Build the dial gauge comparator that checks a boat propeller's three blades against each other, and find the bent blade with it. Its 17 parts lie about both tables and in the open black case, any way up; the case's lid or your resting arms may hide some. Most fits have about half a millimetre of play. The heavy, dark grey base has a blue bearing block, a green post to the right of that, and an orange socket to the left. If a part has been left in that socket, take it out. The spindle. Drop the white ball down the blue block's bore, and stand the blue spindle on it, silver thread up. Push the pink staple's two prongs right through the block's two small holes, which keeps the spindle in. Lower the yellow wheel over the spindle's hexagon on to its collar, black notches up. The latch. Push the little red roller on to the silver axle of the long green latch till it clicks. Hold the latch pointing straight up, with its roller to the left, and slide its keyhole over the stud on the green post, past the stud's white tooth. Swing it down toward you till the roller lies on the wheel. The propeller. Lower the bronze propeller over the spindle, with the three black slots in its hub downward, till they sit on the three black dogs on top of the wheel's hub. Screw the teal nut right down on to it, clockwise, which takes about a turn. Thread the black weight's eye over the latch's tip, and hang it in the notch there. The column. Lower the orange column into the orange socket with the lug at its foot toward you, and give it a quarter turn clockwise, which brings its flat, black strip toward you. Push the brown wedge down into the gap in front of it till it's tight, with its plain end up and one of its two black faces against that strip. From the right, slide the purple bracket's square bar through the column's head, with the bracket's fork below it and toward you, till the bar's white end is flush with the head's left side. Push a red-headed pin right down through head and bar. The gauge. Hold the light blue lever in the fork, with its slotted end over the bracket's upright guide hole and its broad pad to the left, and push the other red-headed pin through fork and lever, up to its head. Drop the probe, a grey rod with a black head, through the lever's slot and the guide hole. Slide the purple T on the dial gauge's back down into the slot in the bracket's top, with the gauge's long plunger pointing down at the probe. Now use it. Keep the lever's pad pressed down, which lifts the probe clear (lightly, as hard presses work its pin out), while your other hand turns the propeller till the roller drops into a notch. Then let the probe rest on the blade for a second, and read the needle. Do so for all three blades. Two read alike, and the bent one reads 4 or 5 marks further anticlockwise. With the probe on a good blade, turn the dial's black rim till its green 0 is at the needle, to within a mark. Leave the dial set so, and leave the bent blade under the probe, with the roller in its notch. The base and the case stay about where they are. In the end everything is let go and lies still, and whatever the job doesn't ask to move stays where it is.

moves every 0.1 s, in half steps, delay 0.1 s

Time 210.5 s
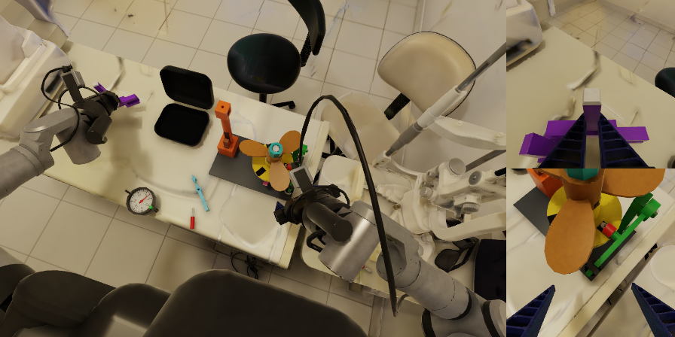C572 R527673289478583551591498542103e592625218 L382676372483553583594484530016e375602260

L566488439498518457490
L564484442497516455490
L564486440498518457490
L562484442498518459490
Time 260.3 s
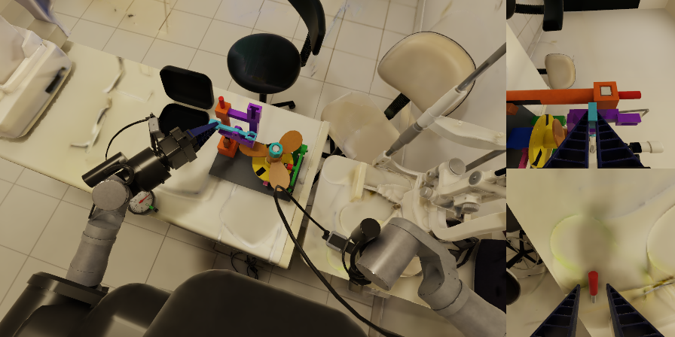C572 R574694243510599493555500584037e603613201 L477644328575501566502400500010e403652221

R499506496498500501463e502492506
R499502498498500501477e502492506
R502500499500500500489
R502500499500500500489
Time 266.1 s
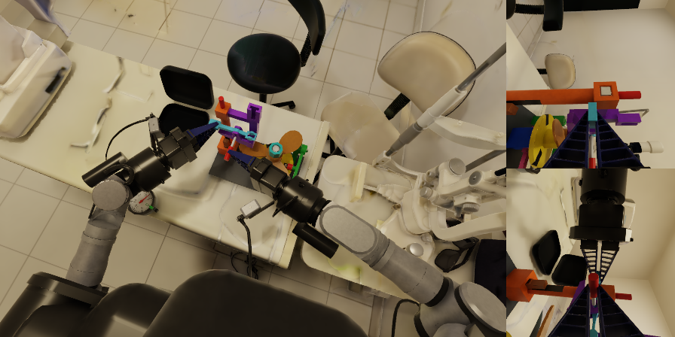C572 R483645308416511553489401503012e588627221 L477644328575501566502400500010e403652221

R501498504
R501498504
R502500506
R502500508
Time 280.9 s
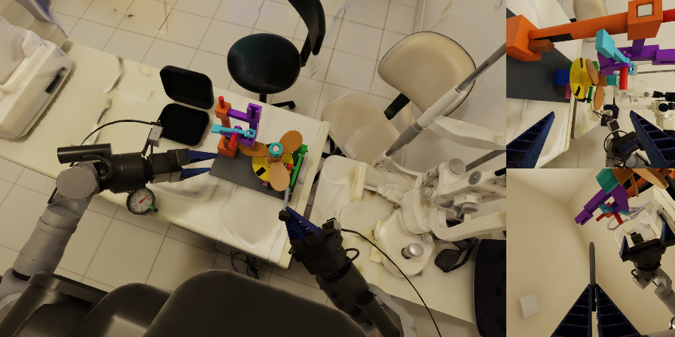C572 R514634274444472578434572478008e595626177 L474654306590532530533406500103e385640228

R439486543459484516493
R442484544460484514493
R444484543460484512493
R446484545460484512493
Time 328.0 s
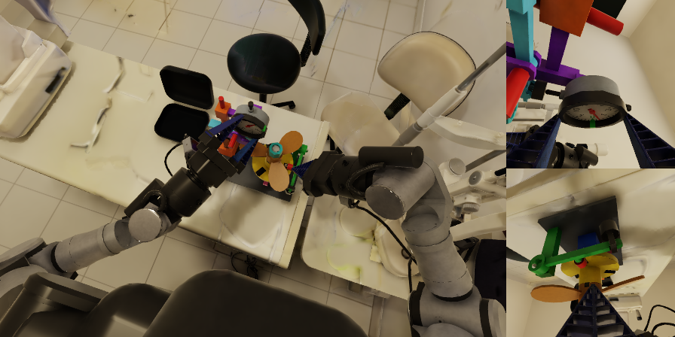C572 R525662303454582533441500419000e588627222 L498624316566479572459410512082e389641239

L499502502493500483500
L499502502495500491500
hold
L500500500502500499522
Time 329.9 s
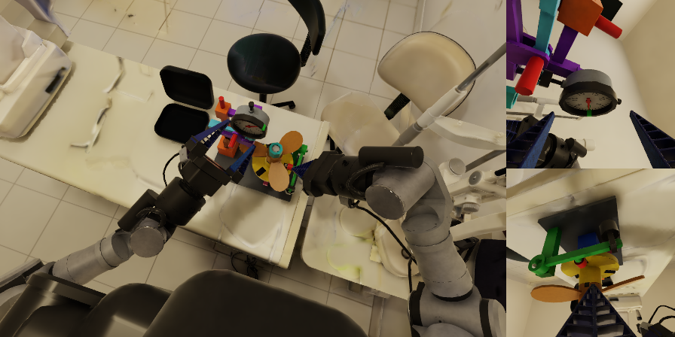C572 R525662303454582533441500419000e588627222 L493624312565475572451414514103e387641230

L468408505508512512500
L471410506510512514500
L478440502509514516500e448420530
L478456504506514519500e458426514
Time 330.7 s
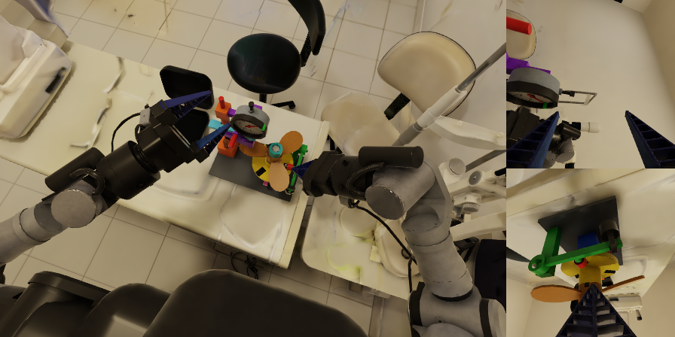C572 R525662303454582533441500419000e588627222 L483603313581487558474405515081e370616237

L478496511500510523460
L473514514499512534460
L467530522496514543460
L463554531493510548473
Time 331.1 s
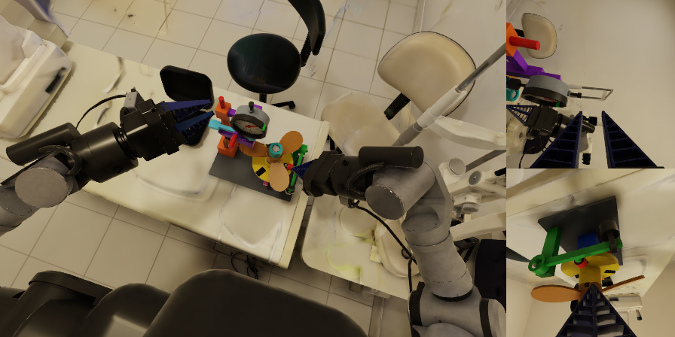C572 R525662303454582533441500419000e588627222 L479605315587505550496402518020e368606238

L463572538493506548490
L471592536495504541500e504448534
L478600533499500534500
L490590524498500523500
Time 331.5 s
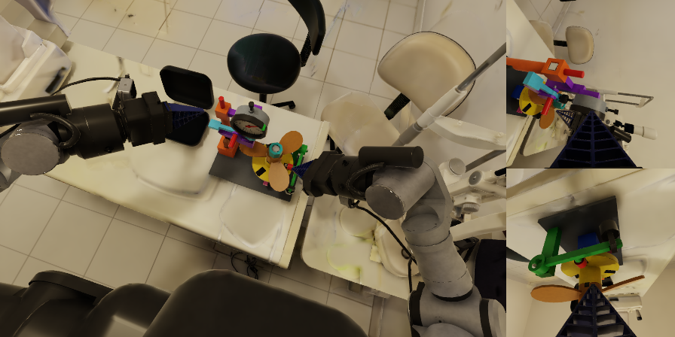C572 R525662303454582533441500419000e588627222 L472621322583533546527406520000e367594244

L497572518499500517500
L504552515500500508500
L512538513501500504500
L516526512
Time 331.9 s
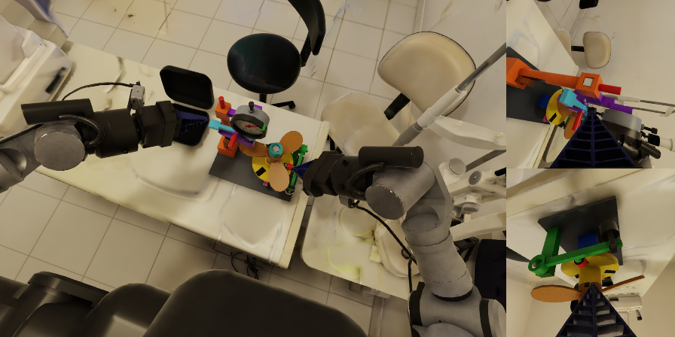C572 R525662303454582533441500419000e588627222 L472634326579542546536409521000e369590251

L517520510
L510510505
L502502501
hold
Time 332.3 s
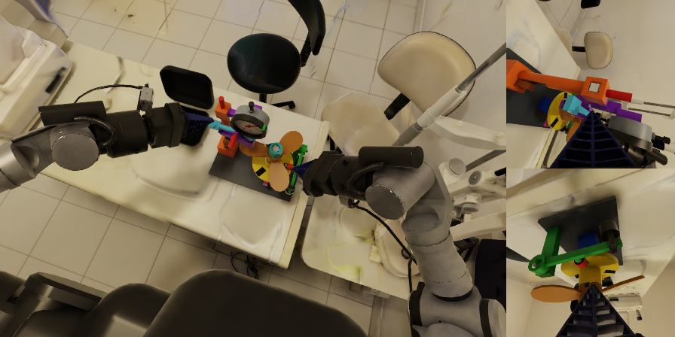C572 R525662303454582533441500419000e588627222 L475638327579542545536409521000e371590254

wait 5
R500476500
R500452500
R512460542
R525486580
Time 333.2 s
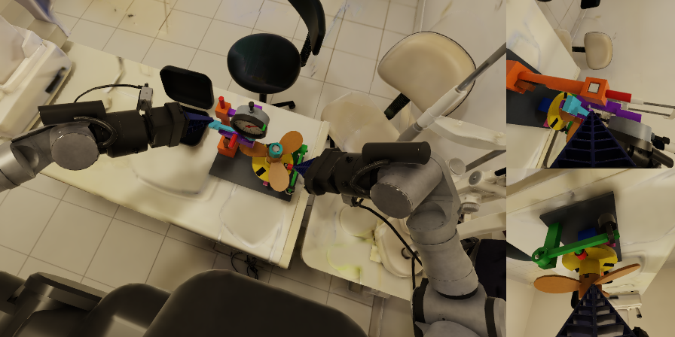C572 R526657304454582533441500419000e588625224 L474638327578542546536409521000e371590254

R513500596 L500512500
R494500595 L500524500
R464500585 L500528500
R446500578 L502526501
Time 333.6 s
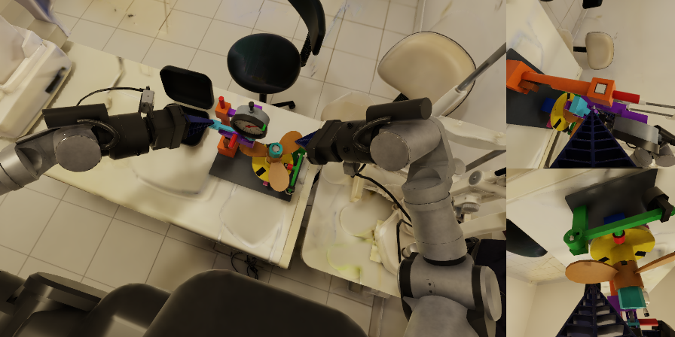C572 R527656322454582533441500419000e580620237 L474641327578542546537409521000e371592254

R435500554 L502526501
R438500537 L502526501
R463514517 L500520500
R487526506 L500514500
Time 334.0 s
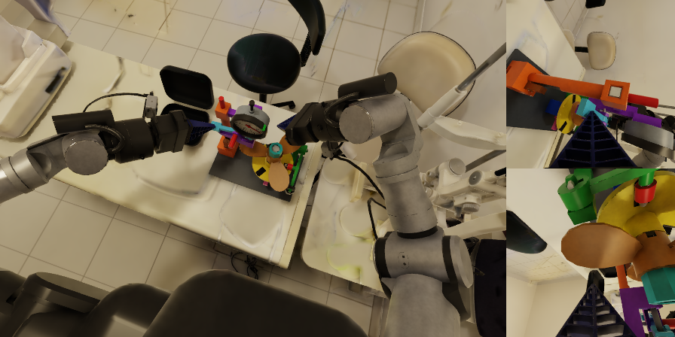C572 R515657332454582533441500419000e570617246 L475646327578542546536409521000e371597254

R502536499 L500508500
R499536498 L500506500
R511522495
R524510491
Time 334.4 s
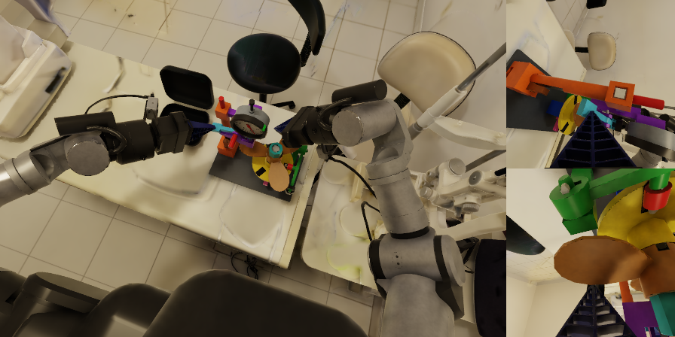C572 R515662332454582534441500419000e569619246 L474647328578542546536409521000e371598254

R532500489
R531500485
R531500478
R538506472
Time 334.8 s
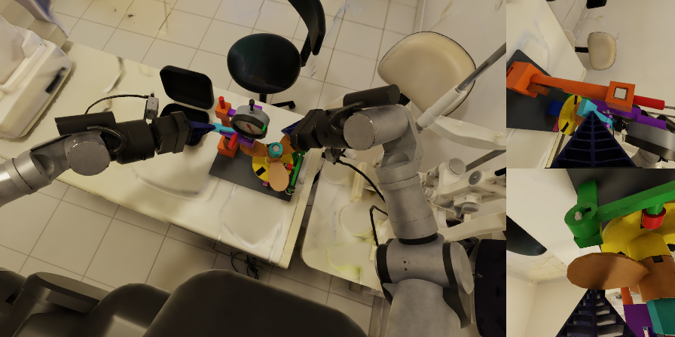C572 R520662331453582534441500419000e573620243 L474647328578542546536409521000e371598254

R539510464
R534508459
R527508450
R522508448
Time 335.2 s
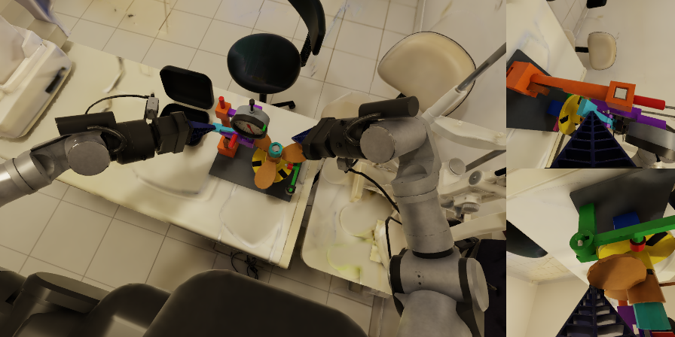C572 R527662324454582534441500419000e579622237 L474647328578542546536409521000e371598254

R513508444
R507506444
R499506446
R494506450
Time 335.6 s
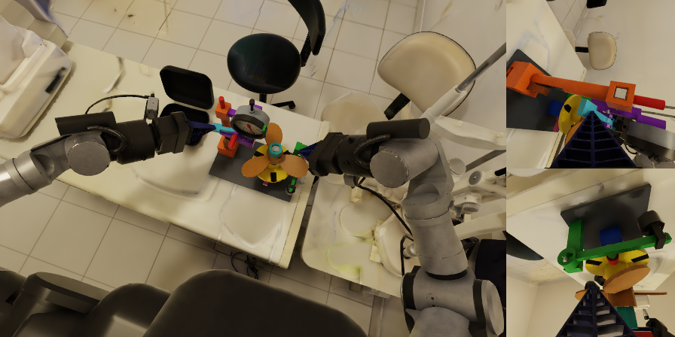C572 R530662314454582534441500420000e585625229 L474647328578542546536409521000e371598254

R488504458
R485502463
R485500469
R486500475
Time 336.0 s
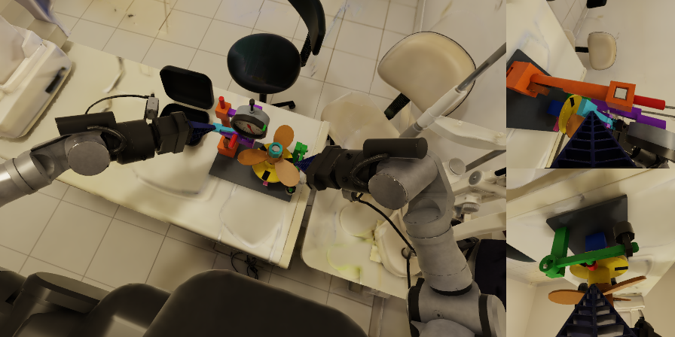C572 R527663306454582534441500419000e587627223 L474647328578542546536409521000e371598254

R488502481
R487502485
R487502485
R487502485
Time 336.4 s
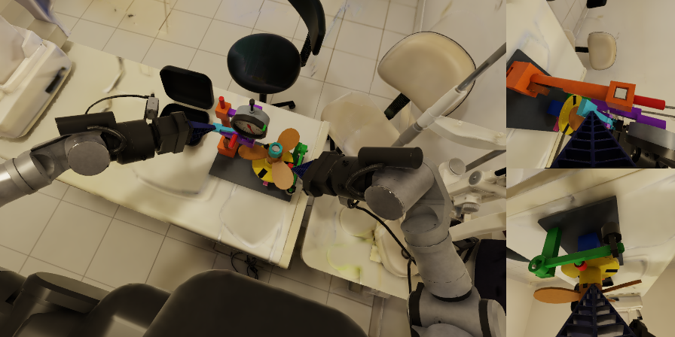C572 R525663302454582534441500419000e588628221 L474647328578542546536409521000e371598254

R493502490
R499502496
hold
hold
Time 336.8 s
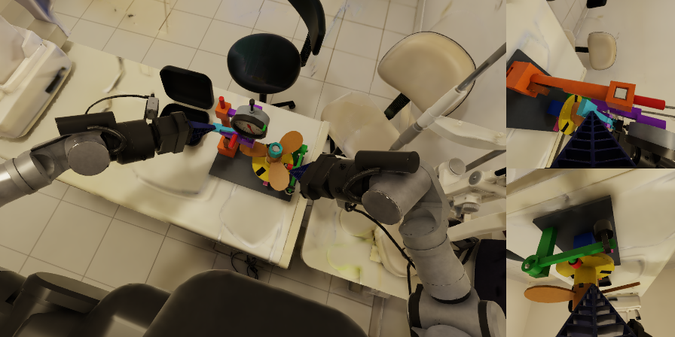C572 R524663301454582534441500419000e588628221 L474647328578542546536409521000e371598254

hold
hold
R503500503 L500490500
R506498507 L500480500
R509496510 L500476500
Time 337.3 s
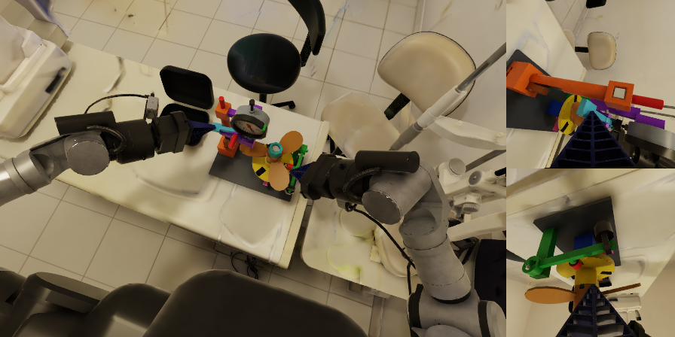C572 R524663301454582533441500419000e588628221 L475646328579542546536409520000e371597254

R509494510 L499478498
R504494507 L499478498
R501496504 L500476500
L498476501
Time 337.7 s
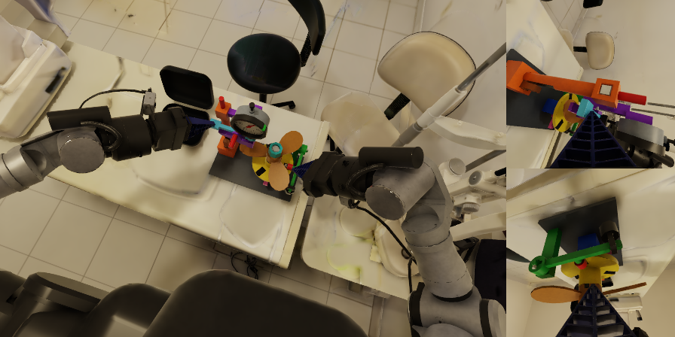C572 R526663302454582533441500419000e588627221 L475642327579542546537409520000e371593254

L498476501
L500488500
hold
hold
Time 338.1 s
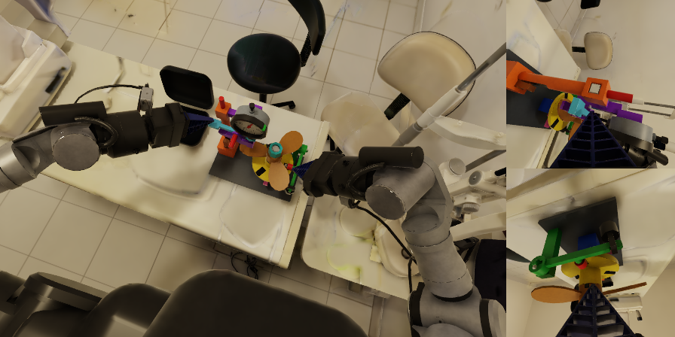C572 R526663303454582533441500419000e588627221 L475638327578542546536409521000e371591254

hold
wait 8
R502490499500506500500 L490490495
R505482496500512500500 L480480489
R507478496502516499500 L473478485
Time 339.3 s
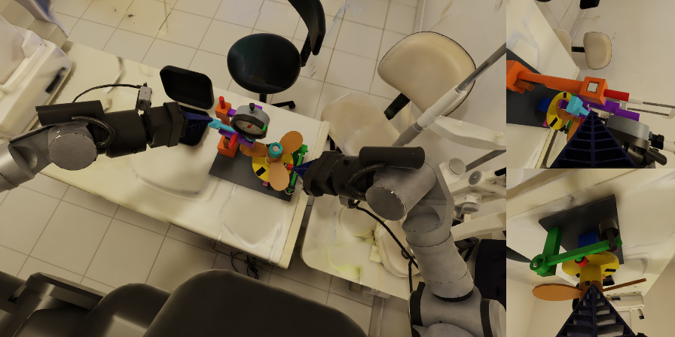C572 R526661303455582535439499421000e588627221 L474636327579542546536409521000e370590253

R508480493500516500500 L473478485
R510470491500522500500 L458474485
R516458491502532499500 L443470483
R516456489501534498500 L441474490498498501540
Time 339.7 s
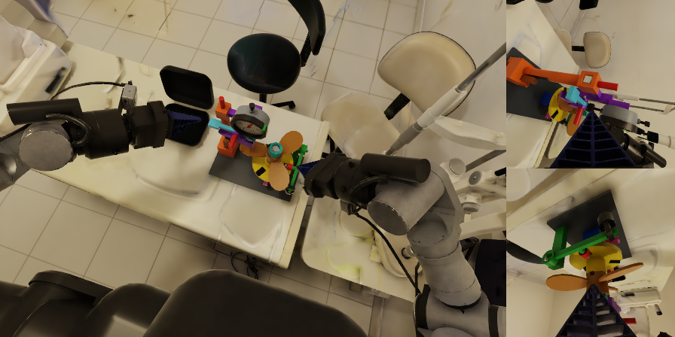C572 R528655302460582541427499432000e590626220 L467631324579542545536409521000e367591245

R515458487501534498500 L449482496498498501540
R510464491502528499540 L460488499501500502530
R508472493502522499540 L466492499500500500511
R509478495502518499530 L471492500
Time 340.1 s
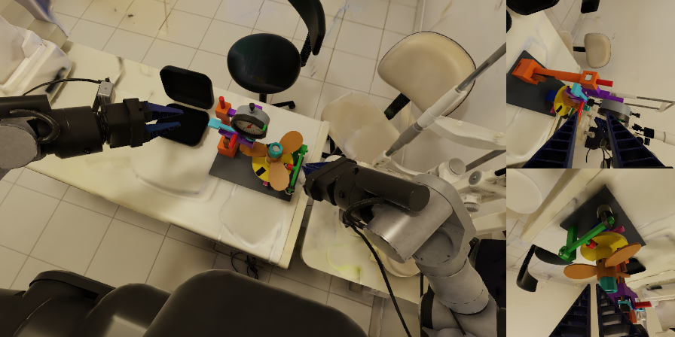C572 R531648300471582549413499451020e591624220 L458627322579542545537409521039e366596238

R507480496502516499510 L473494500
R503488497499510498500 L484498501
R500496500e505488503 L492502500
Re508492498 L496502499
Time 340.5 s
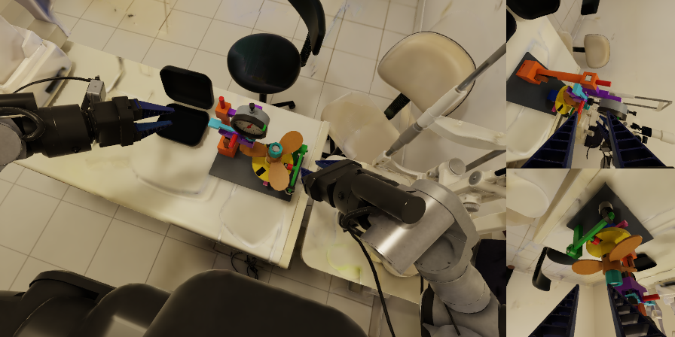C572 R532644299476582552409500459039e591623221 L454625322579542545536409521040e366598235

L498502499
L498504499
L498504499
hold
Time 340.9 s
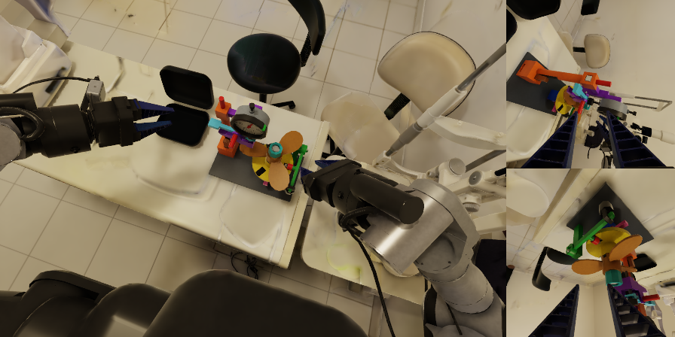C572 R532645299477582552409500459039e591622222 L454625322579542545536409521040e366598235

hold
hold
hold
hold
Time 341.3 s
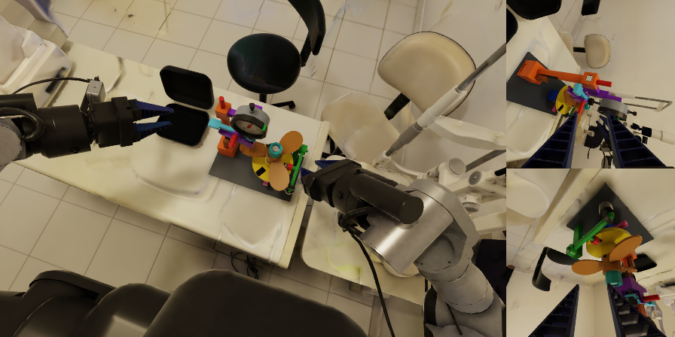C572 R532645299477582552409500459039e591622222 L454625322579542545536409521040e366598235

hold
hold
hold
hold
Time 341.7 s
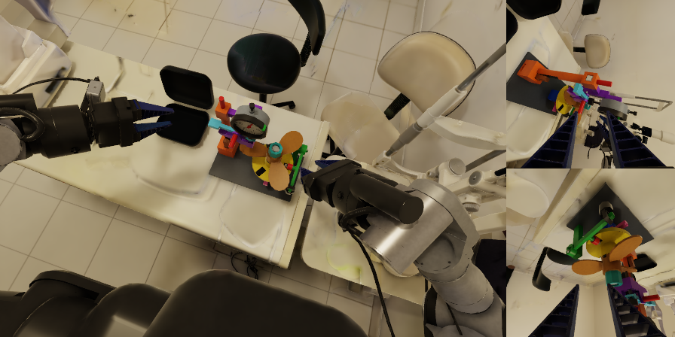C572 R532645299477582552409500459039e591622222 L454626322579542545536409522040e366598235

hold
hold
hold
hold
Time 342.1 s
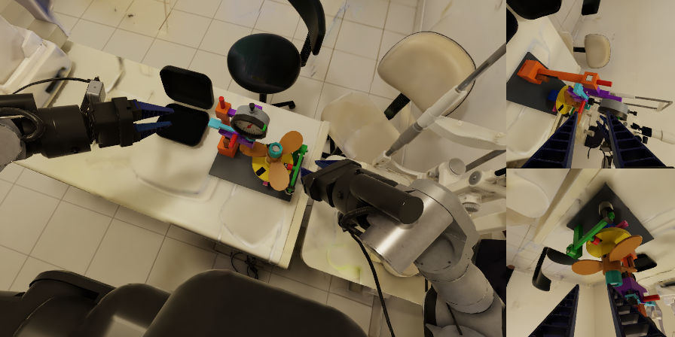C572 R532645299477582552409500459039e591622222 L454626322579542545537409521040e366598235

done
